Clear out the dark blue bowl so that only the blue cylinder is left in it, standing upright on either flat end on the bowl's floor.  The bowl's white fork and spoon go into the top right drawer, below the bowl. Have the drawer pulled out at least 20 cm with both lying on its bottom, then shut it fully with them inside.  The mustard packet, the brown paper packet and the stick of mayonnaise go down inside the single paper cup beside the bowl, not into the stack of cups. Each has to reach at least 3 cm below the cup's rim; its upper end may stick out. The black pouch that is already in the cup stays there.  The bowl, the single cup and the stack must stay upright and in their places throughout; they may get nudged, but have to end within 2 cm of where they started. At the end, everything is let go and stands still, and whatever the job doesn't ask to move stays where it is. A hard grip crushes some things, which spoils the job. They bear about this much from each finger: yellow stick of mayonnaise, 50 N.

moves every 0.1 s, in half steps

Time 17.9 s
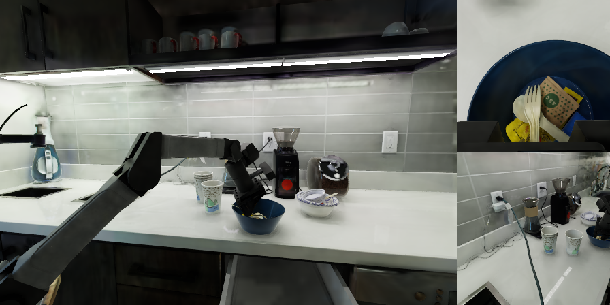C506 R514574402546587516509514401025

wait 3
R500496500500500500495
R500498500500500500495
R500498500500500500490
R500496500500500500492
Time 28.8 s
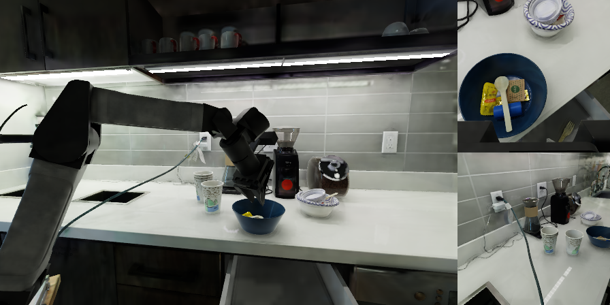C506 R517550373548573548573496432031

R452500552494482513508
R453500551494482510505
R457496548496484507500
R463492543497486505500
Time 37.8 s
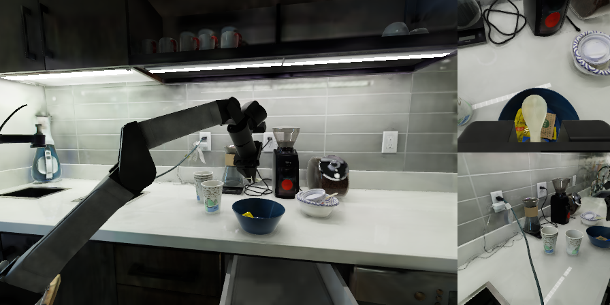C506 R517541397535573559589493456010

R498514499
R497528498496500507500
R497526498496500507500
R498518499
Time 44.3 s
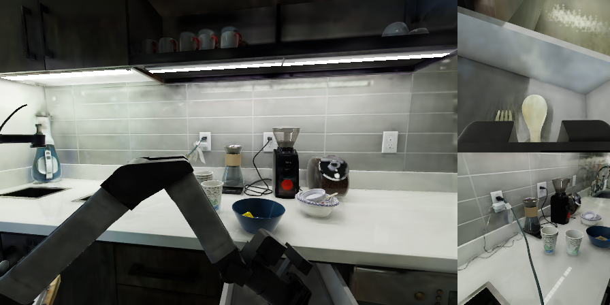C506 R540616339579561493507478403010

R514518493501504491500
R517500492501504491500
R516486494501504491520
R513490491502504494520
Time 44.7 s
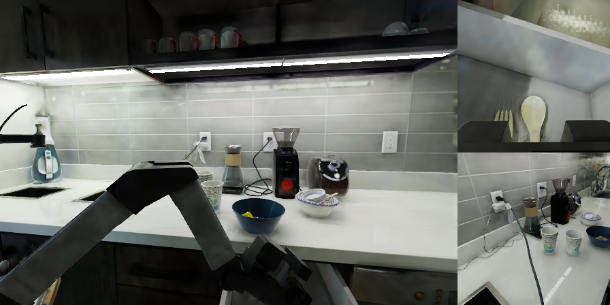C506 R541619339580559493507479403024

R511492490500504496514
R508494491
R507494493
R506496494
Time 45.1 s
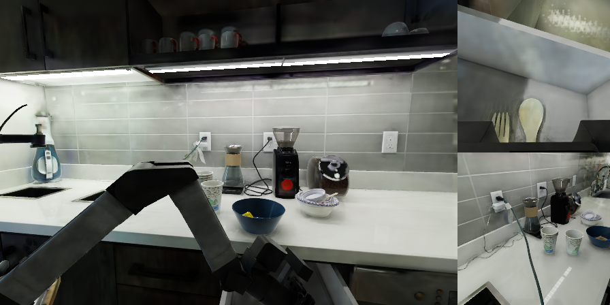C506 R542618338581558492506479402029

R506496499
R504498500
R503474502
R503448502
R503412499508500503500
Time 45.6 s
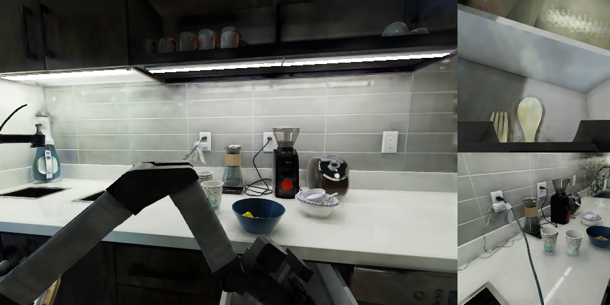C506 R541618337580559491505478402029

R506374499514500504500
R508340498529500507500
R509330501540498509500
R494352498544496517500
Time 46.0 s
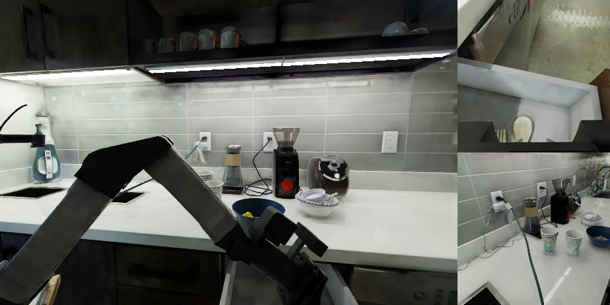C506 R545597335580560496502491400029

R474386495546494525500
R452424493549492531500
R442446491549490534500
R435456487552490534495
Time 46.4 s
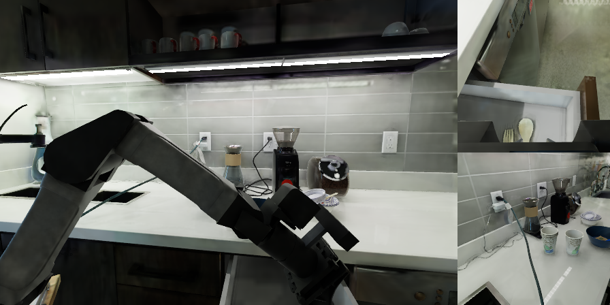C506 R543586329573567509501513401029

R438452486553490529495
R440448485553490525494
R443444485554490520500
R443444485555490519495
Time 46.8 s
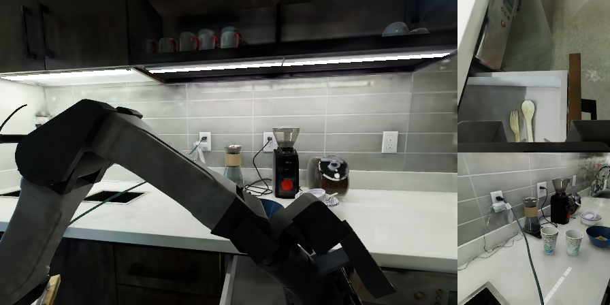C506 R536584322564573526496536407021

R443446485556490517500
R448450478554490516493
R451452473554488516500
R459464471549488513495
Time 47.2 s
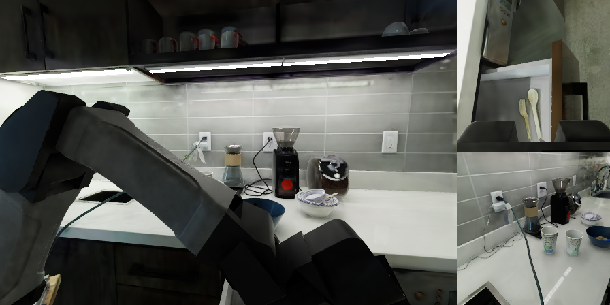C506 R531581314559570541492555417010

R463484476542488513500
R464504486534488514500
R464510496529488514500
R473500504522488510500
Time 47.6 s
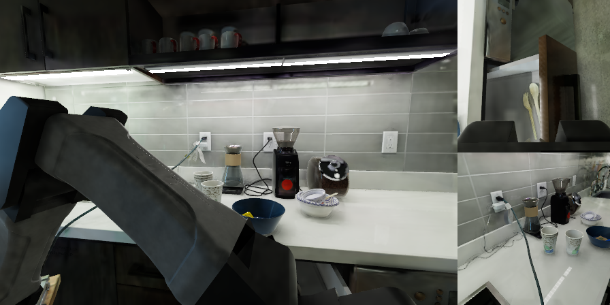C506 R527582307554565553488569428011

R482492503517490504495
R487488499513490501495
R488490497512492500496
R489494495512492503500
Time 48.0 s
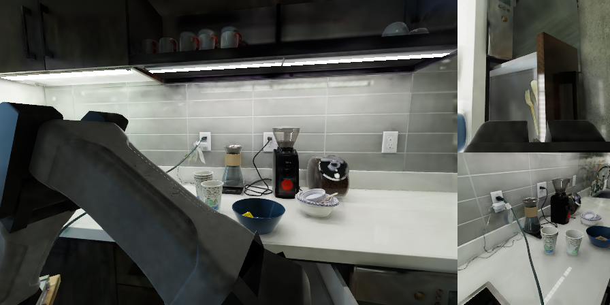C506 R526582305553563557488572432000

R486498496512494503500
R489498495512494503500
R488496500511494502505
R491492503507494500500
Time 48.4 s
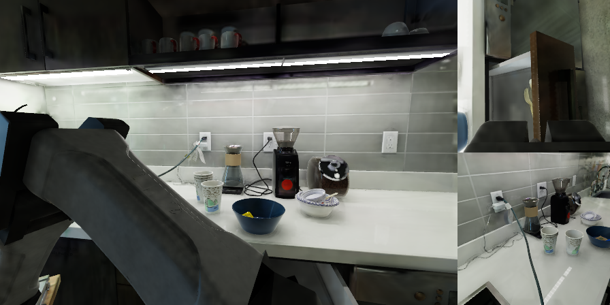C506 R526583303551562559486574434000

R492488509506494499500
R492488512506494499500
R492488512506494499500
R494488510504494498500
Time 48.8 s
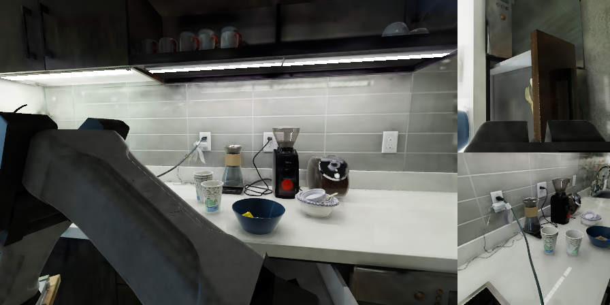C506 R525583303551561560487575435000

R495490508503496499500
R498490506
R500492504
R501492503
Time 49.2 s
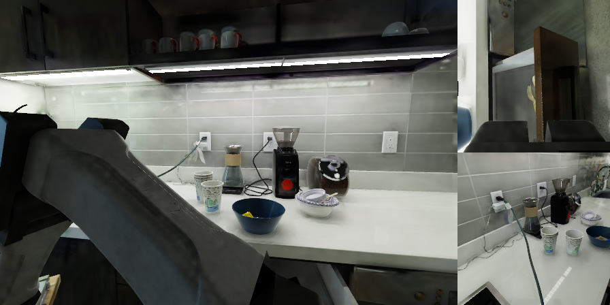C506 R525582304550561562487576436000

R502496501
R502496501
R503496499
R501496498
R501496498
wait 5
R501522498
R501548498
R500578500
R496606502
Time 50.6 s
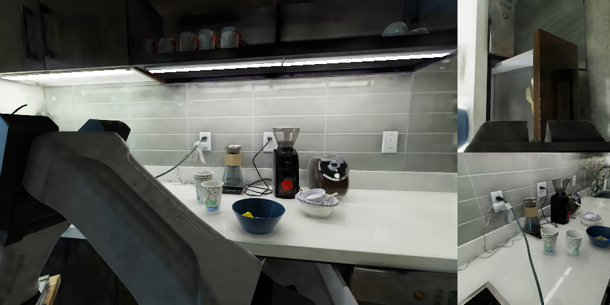C506 R525584303551560561490575435000

R496610502
R497610515
R500600529
R504574545
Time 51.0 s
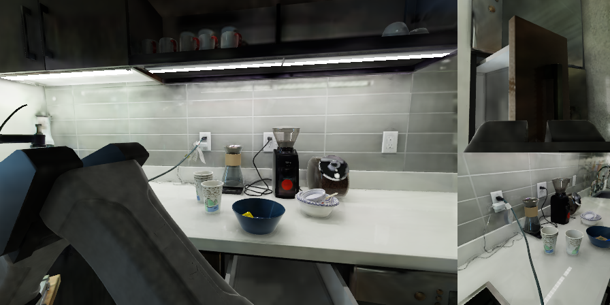C506 R525597305551560562489576436000

R509554560
R511538576
R513530582
R511526571
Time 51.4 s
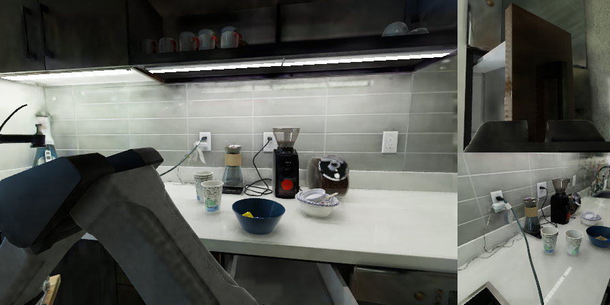C506 R526601313552560561489576436000

R509520589
R510518599
R507516593
R508516598
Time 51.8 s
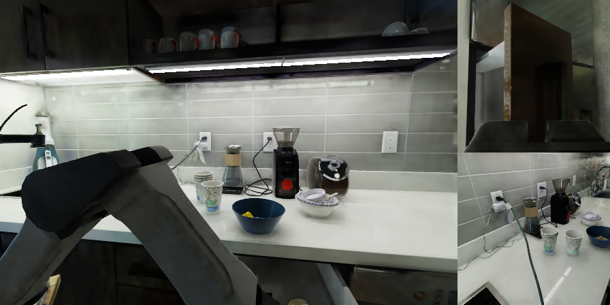C506 R529601325551560562489576435000

R509516601
R506516590
R507516593
R508516595
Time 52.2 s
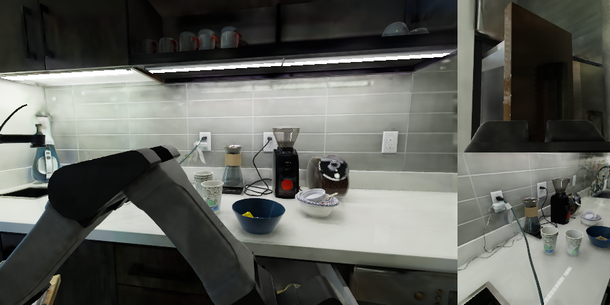C506 R531601338551560562490575435000

R504516586
R505516591
R507518597
R505518589
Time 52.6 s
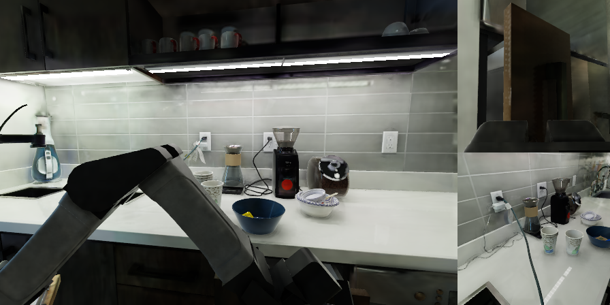C506 R532601348551561560489574434000

R506518590
R506518590505500503500
R505518584507498504500
R505518581507498504500
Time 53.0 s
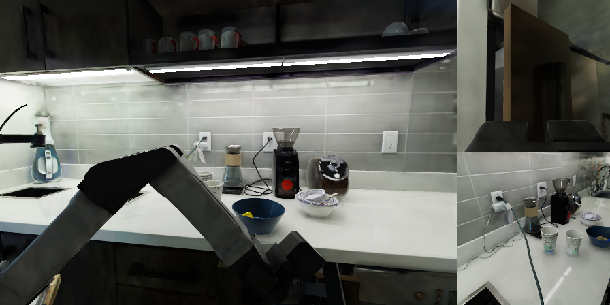C506 R534601359552562559488573433000

R504518574505498503500
R503520566505498503500
R501520558
R501520550505498503500
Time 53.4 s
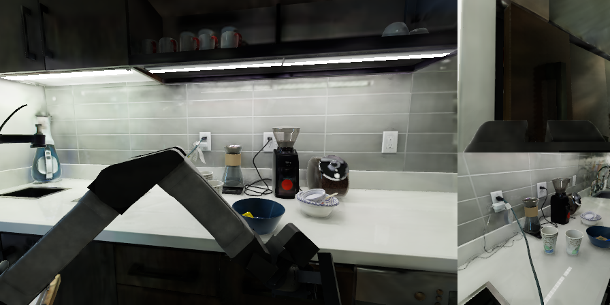C506 R535601366552562559488574433000

R500520545
R498520544
R499520542
R500520545
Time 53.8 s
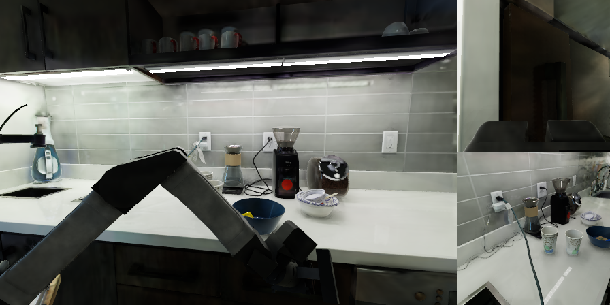C506 R535601368551562559488574434000

R498520539
R497520534
R496520528
R497520527
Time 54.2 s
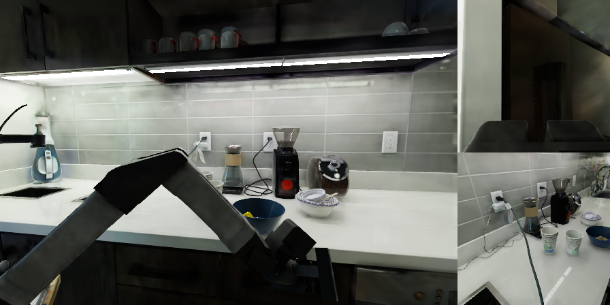C506 R536601370551562560488574434000

R493516503
R490510479
R484500454
R479490429502496501500
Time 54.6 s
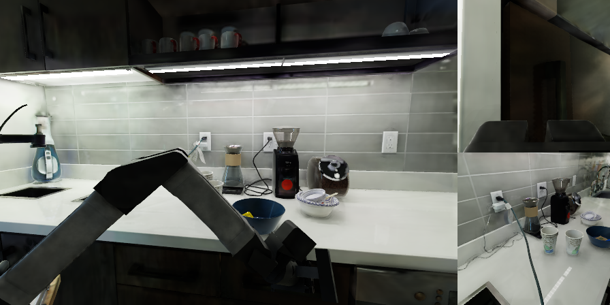C506 R535602369550562561488574434000

R479490437
R486440444493492493500
R484396461485482486500
R480360473479476484500
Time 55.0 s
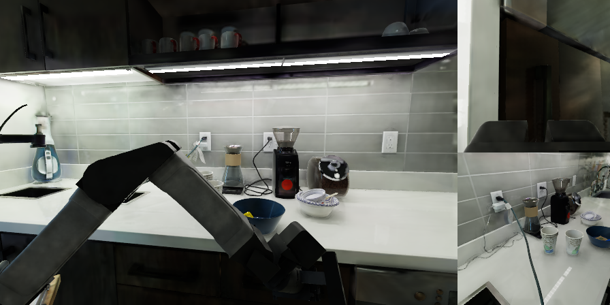C506 R534595360550563560492572432000

R482342479477472480500
R481344478474472481500
R471360474473472487500
R460378474468472494500
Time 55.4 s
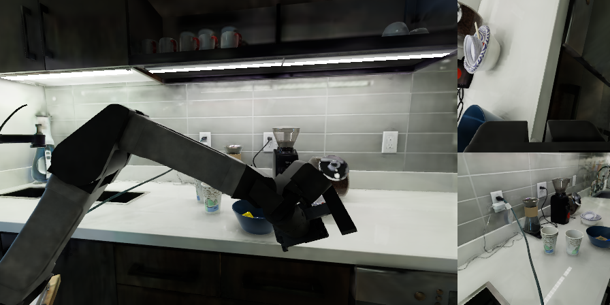C506 R536566359552560560513565425000

R454388475467472496500
R447404487464470496500
R442414498462470492500
R438432515460468491500
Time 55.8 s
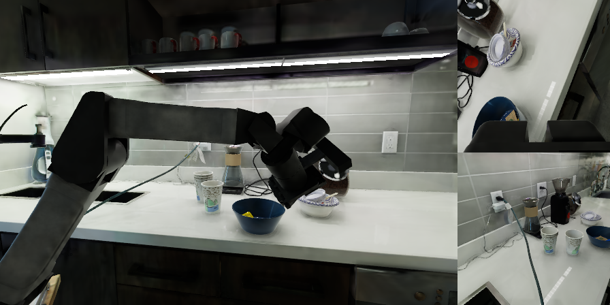C506 R535548359551562559528553420000

R437452521460468491500
R442466524459470490514
R447480523457472489505
R450500525457472489505
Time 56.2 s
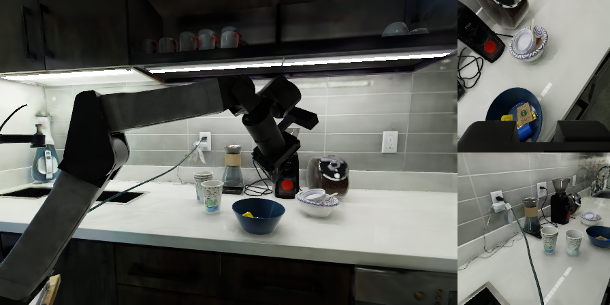C506 R526532369549565558550533420004

R453518529456472491500
R449552531458476495524
R449568534461480494517
R457568522467486496509
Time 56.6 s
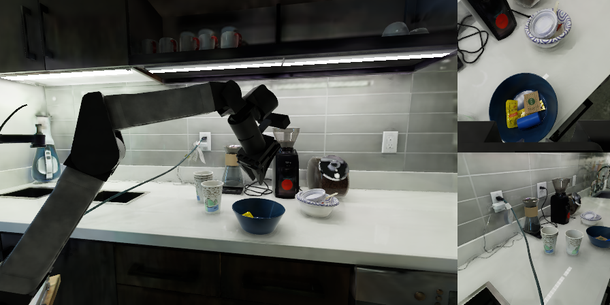C506 R517539378542574553563518424026

R468546517474488488521
R483522515481492481522
R485512512487492480512
R492510509489494481500
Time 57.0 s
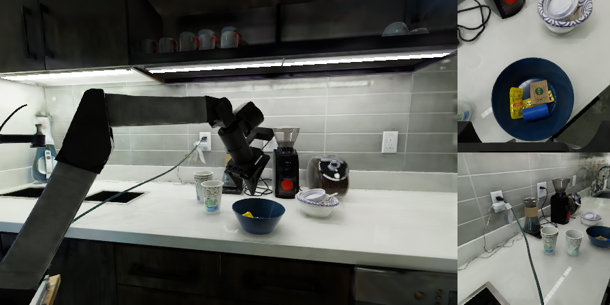C506 R511546383541578548569509428047

R494512510491496485500
R500506500493498488500
R499506497495500490512
R499504494495500490512
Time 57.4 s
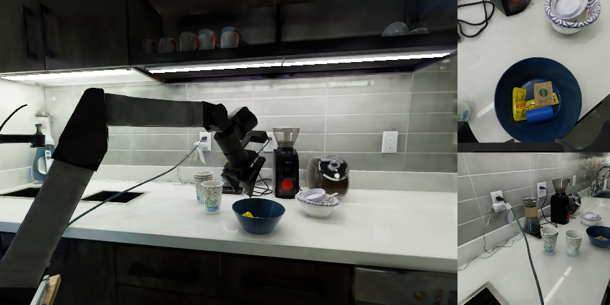C506 R509548385542577548571505429051

R495506497494498491506
R493504500494498491500
R493504500494498494500
R492506497494498494500
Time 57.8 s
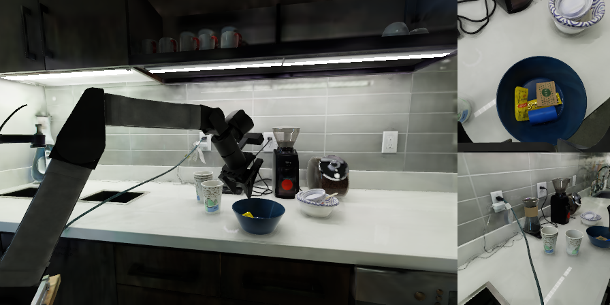C506 R508550387543577547572503430058

R495504492494498494500
R497502491494498494500
R499500487496500495500
R500496488
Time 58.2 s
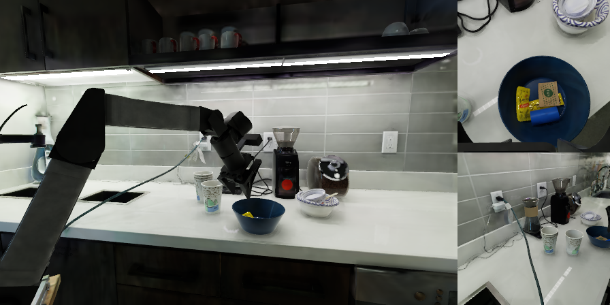C506 R507551388543577547573501431057

R500496486
R499496487
R500496488
R501498491
